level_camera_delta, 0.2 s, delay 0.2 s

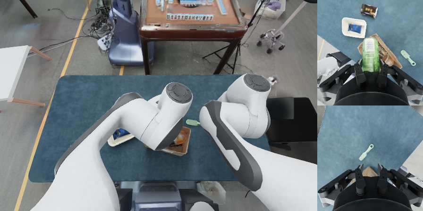R 266 648 211, 0 100 1, 52 1 -85, 47. L 13 630 145, -12 99 -7, 82 14 56, 55. Camera 890, 1 92 40, 100 -1 0

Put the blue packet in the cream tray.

R510500501500499500501 L512500504500497501460
